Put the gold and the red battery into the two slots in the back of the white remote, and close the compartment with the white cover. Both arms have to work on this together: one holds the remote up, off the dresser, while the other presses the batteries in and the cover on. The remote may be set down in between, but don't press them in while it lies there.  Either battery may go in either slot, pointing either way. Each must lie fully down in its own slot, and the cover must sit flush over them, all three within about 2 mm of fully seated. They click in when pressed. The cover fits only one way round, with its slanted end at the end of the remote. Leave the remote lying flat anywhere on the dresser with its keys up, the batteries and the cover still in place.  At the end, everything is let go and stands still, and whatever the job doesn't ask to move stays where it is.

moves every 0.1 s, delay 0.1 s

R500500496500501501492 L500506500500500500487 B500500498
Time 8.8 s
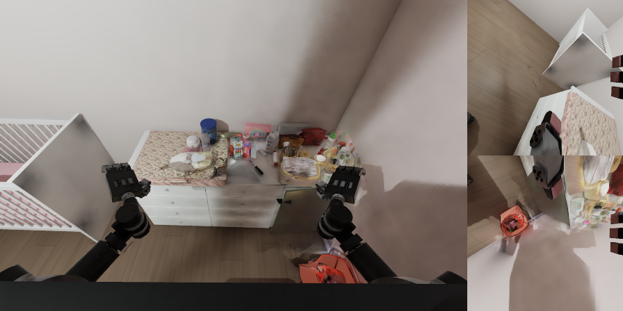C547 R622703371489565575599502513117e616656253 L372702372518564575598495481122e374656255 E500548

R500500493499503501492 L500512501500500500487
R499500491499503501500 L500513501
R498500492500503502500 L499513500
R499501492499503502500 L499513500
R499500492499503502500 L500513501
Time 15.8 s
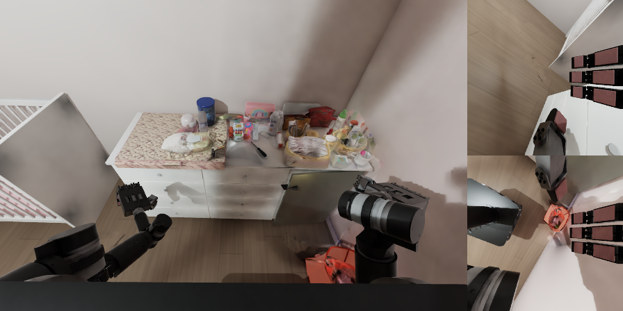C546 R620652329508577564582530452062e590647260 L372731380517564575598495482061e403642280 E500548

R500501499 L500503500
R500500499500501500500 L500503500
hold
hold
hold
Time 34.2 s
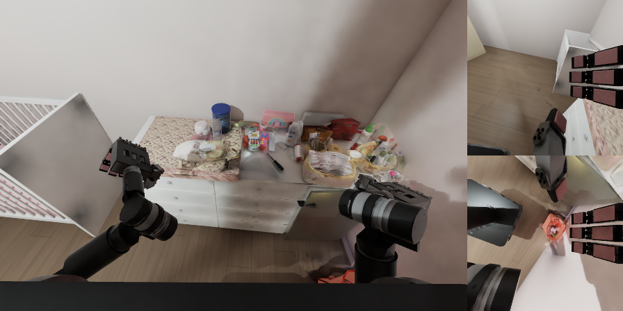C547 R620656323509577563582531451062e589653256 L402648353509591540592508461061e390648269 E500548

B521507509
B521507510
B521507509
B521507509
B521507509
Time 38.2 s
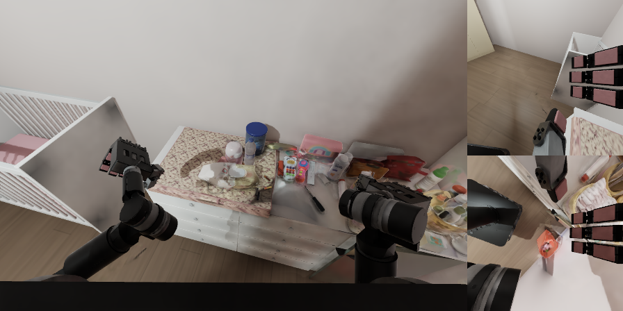C547 R620651324510577563581531451062e588648257 L402643354509591540591508460061e390643271 E500548

B521507509
B521507509
B522507509
B522507509
B522507509
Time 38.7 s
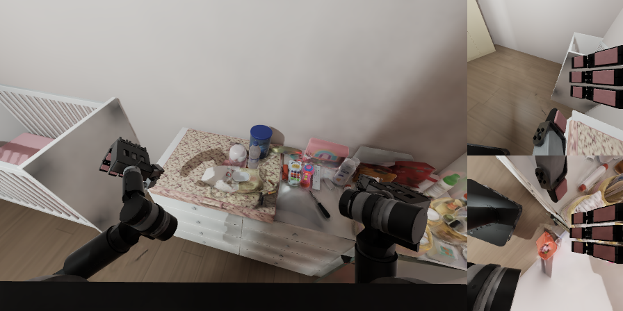C547 R622655324509577563582531451062e591652257 L404647354509591540592508461061e393648271 E500548

B521506510
B521506509
B521506509
B521507509
B521507509
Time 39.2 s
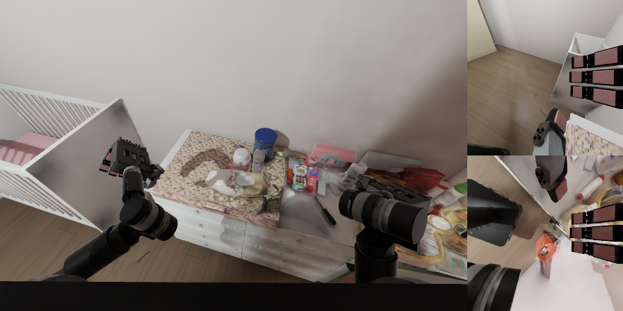C547 R618652323509577563582531451062e588649255 L400644352509591540592508461061e389644268 E500548

B521507509
B522507509
B522506510
B522506510
B521506509
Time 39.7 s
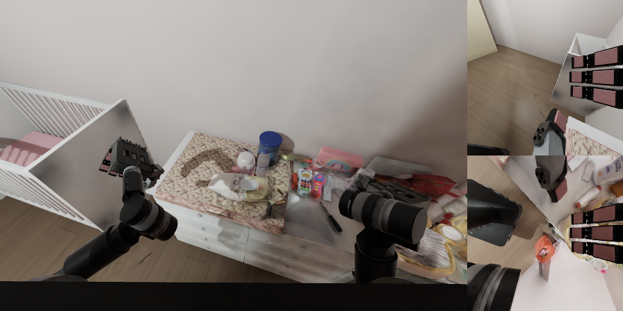C547 R623653324509577563582531451062e592650257 L405645354509591540592508461061e393645270 E500548

B521507509
B521507509
B521507509
B521507509
B522506509
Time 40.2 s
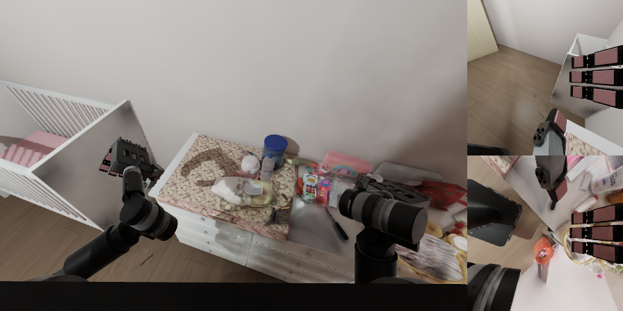C548 R623656320509577564582531452062e593653253 L405648348508591540592508461061e394649265 E500548

B522506509
B522506510
B521506510
B521507509
B521507509
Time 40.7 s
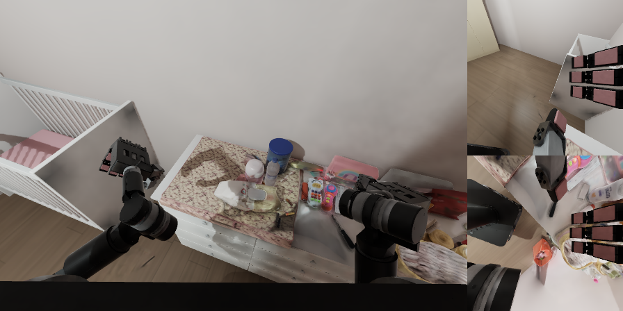C547 R618657326510577563581531450062e586654259 L400649359509591540591508459061e388650276 E500548

B521507509
B522507509
B522506509
B522506509
B521506509
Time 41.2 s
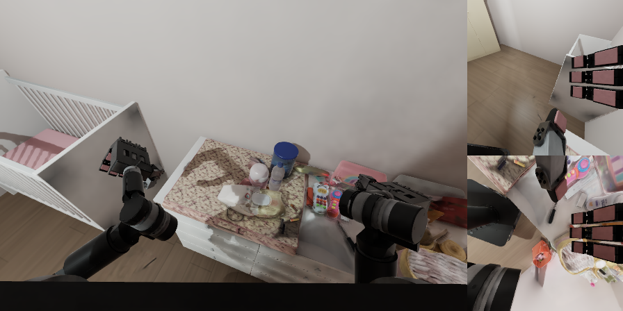C547 R622655325509577564582531452062e592652258 L404647353508591540592508461061e393647270 E500548

B521506509
B521507509
B521507510
B522507510
B522506509
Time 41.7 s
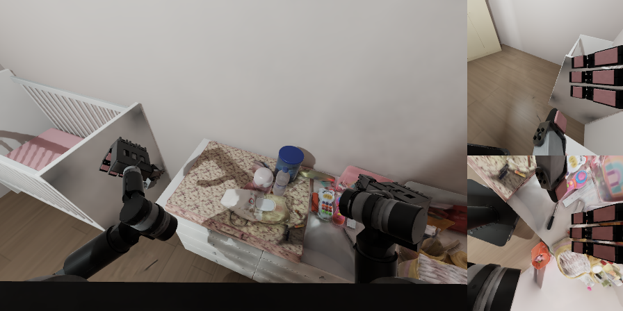C547 R620655325509577564582531451062e590652257 L402647353509591540592508461061e391647270 E500548

B517505507
B512504505
B507502503
hold
hold
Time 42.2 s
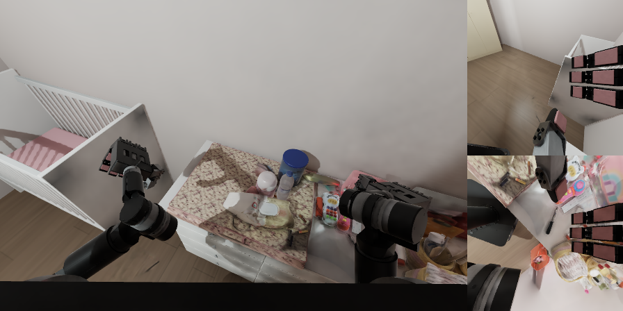C547 R623654325509577563582531451062e592651258 L405646354509591540592508461061e393646271 E500548

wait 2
B500497501
B498493501
B495488501
B493485501
B492482501
B491481500
B490481500
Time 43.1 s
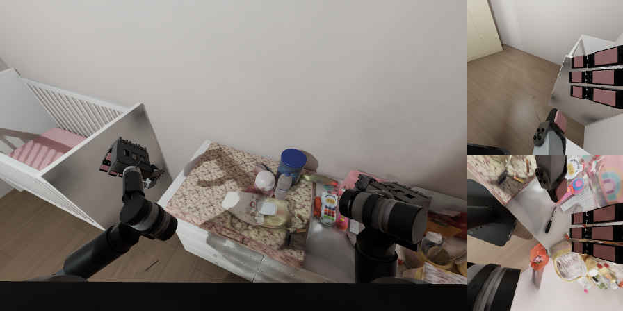C547 R624654326509577564582531452062e594651258 L406646353508591540592508462061e395646270 E500548

B490481500
B490482500
B489482500
B489482500
B489482501
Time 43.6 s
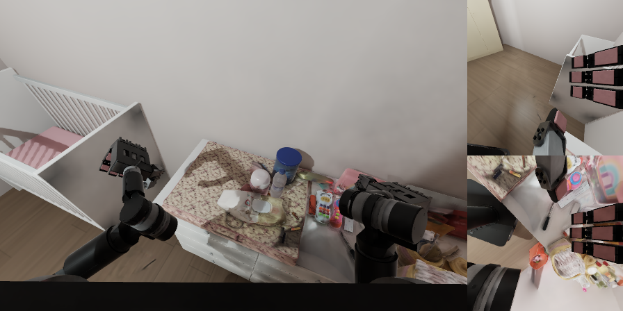C547 R623655325510577563581531450062e592651258 L405647355509591540591508460061e393647272 E500548

B489481501
B489481500
B489481500
B491486500
B493490500
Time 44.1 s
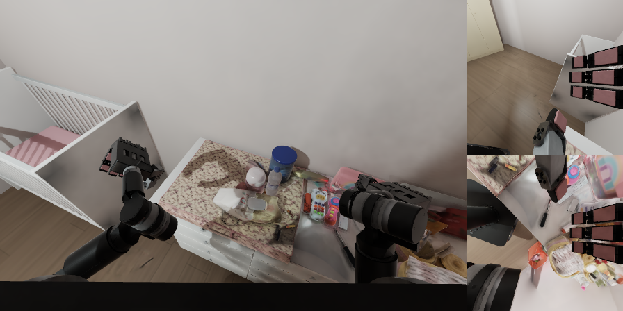C547 R619653324510577563581531451062e588650257 L401645355509591540591508460061e389646271 E500548

B496494500
hold
hold
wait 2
R499506501502499500511
R499512501504498500511
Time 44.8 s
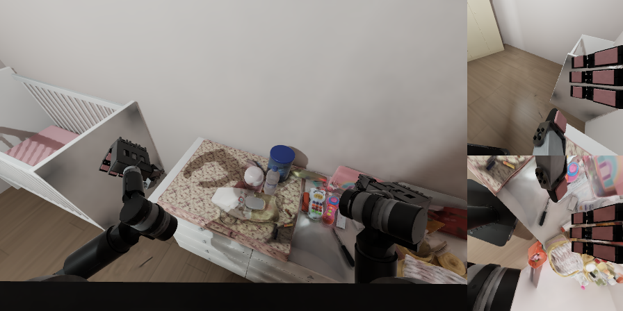C546 R620653324510577563581531450062e589650257 L403645355509591540591508460061e391645272 E500548

R500514500504498499500
R499514501504497499500
R499514501504497500500
R500514501504498500500
R499514501504497499511
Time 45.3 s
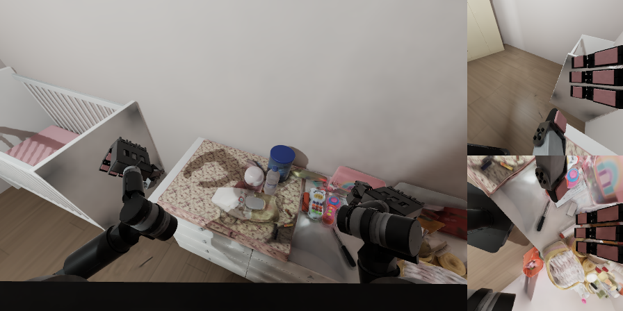C546 R620661326507570571583535458072e594653247 L403645355509591540591508460061e391645272 E500548

R499514501504497499511
R500515500504498499500
R499514500504498499500e506502480
R499514501504497499500e506502481
R499515501504497500500
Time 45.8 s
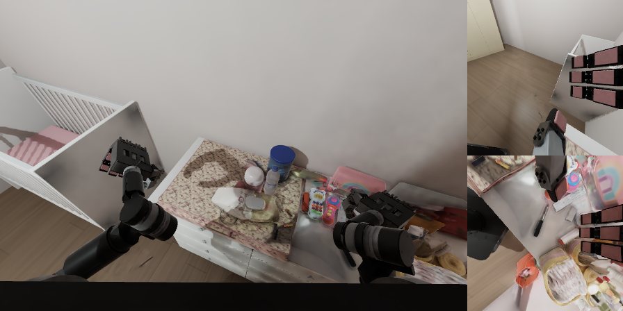C546 R619668327504563578586538465082e600655237 L403645355509591540591508460061e391645272 E500548

R500514500504497500511
R500514501504498499511
R499515501504498499500
R499514501504497499500
R500514500503497499500
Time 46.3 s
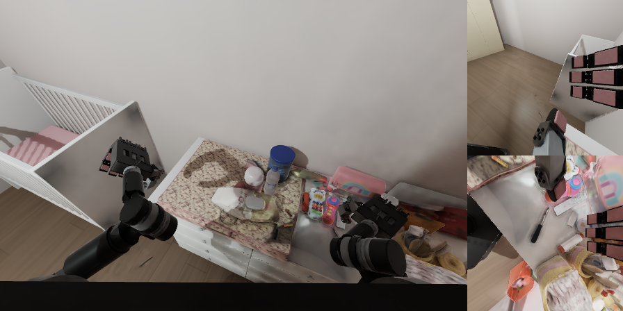C546 R618675328500555583587540473093e605655229 L403645355509591540591508460061e391645272 E500548

R500514501503497499500
R499514501504498500510
R500514501503498500510
R500514501503498499500
R500514501503498499500
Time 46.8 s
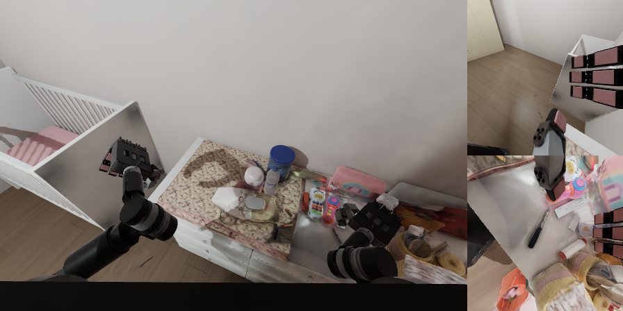C546 R618683329497549587589542480102e610655224 L403645355509591540591508460061e391645272 E500548

R500514501503498499500
R500513502503498499500
R500512501502498499500
R500507500
R500507501
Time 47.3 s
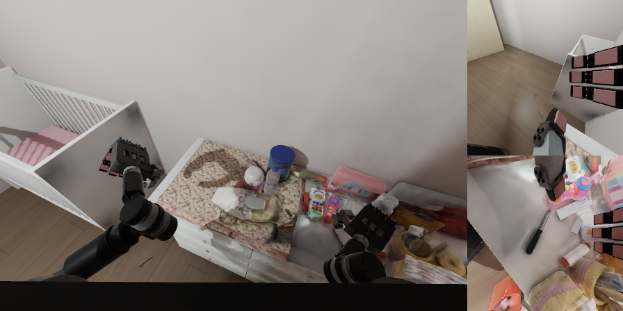C546 R617689330494544590590541485102e614655222 L403645355509591540591508460061e391645272 E500548

R500508502
R500508502
R500508501
R501507501501500500500
R501506501
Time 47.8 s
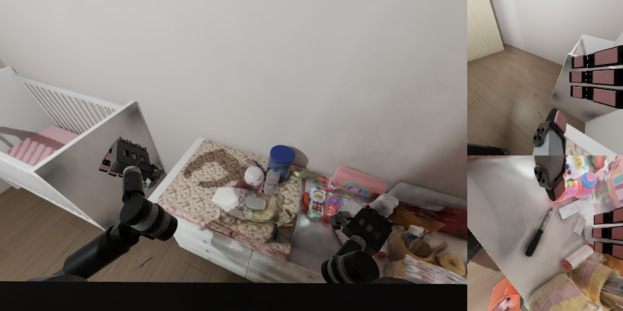C546 R617693331494544590590542485102e614655222 L403645355509591540591508460061e391645272 E500548

R500505501
R500505501
R500504501
R500504501
R500504501
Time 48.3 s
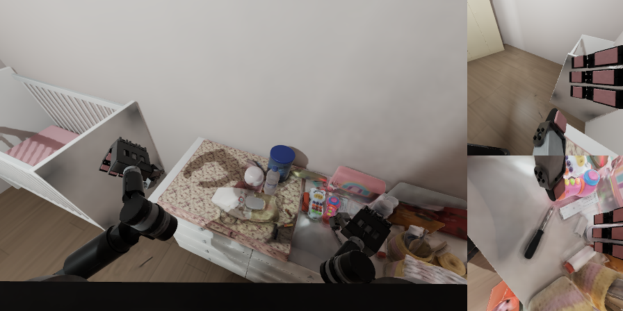C546 R618696331494543590590541486102e614655222 L403645355509591540591508460061e391645272 E500548

R500503501
R500503501
R500503501
R500503501
R500502500
